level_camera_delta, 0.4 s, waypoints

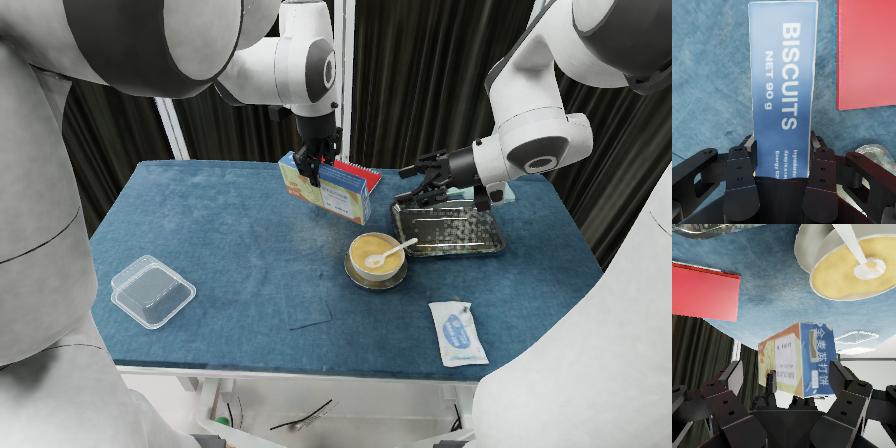R 148 508 622, -84 51 19, -21 2 -98, 76. L -17 510 657, 9 99 -4, 59 -2 81, 38. Camera 686, 2 71 71, 100 -2 0

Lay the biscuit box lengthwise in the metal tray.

R489507512505503523501 L504495513497479499463
